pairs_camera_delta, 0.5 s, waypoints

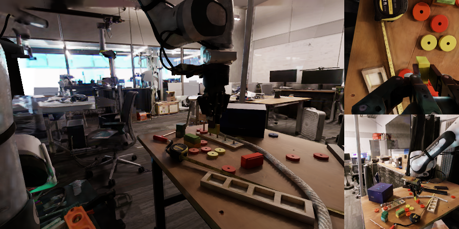R 125 27 510, 0 98 19, 74 -13 66, 15. Camera 255, -3 -98 -20

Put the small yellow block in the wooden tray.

position x=+55 y=+72 z=-143 rotation rx=+0.6 ry=-10.9 rz=-3.8 grip=-15
